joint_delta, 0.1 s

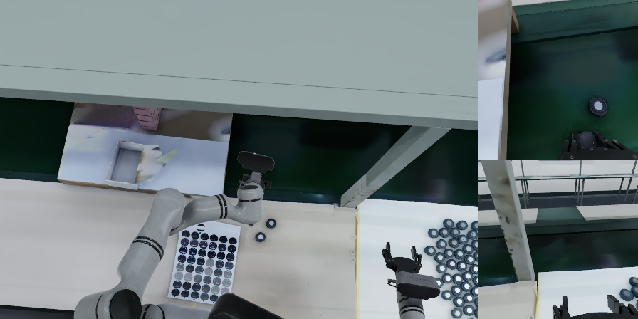R joints -3 120 -61 -96 -126 -62 128, 421 -329 118, 79 21 -58, 26 -97 1, 64. L joints -64 -109 140 49 140 59 -253, 471 117 10, 41 8 -91, 17 -99 0, 28. Camera 112 18 1459, 26 12 -96, 41 -91 0

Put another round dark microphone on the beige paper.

L502524499572503543474490
